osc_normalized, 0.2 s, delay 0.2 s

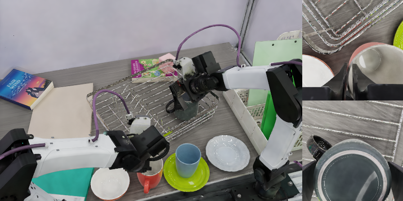R 375 -165 90, 59 35 -73, 50 -86 0, 93. L 150 64 95, 63 -18 -75, -28 -96 -1, 6. Camera -348 148 890, 67 -17 -72, -24 -97 0

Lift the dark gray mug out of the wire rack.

[0.000, 0.000, 0.000, 0.000, 0.000, 0.000, 0.01, 0.000, 0.000, 0.000, 0.000, 0.000, 0.000, 0.35]
